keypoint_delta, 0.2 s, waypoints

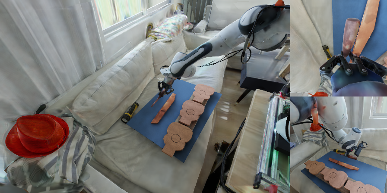R 80 710 776, -42 90 -14, 78 28 -57, 28. Camera 856, -5 68 73, 100 7 0

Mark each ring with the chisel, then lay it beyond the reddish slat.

R479546483515501465472485498
